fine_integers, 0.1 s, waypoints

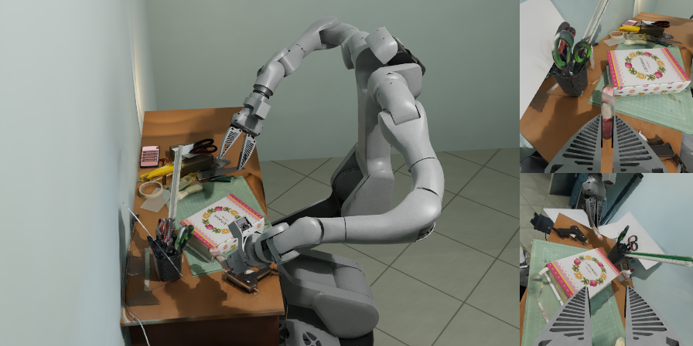R 435 -47 202, 46 67 -58, 82 -7 57, 62. L 471 309 97, 36 -61 -71, -86 -51 0, 17. Camera 510 1569 1261, -9 -82 -56, -99 10 0
43476,-4748,20218,-17513,-20860,-13933,6184,47112,30938,9673,22602,-12829,9270,1681

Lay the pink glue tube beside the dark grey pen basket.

43402,-4786,20120,-17559,-20741,-13918,6342,48986,32872,7432,22453,-12995,9356,0
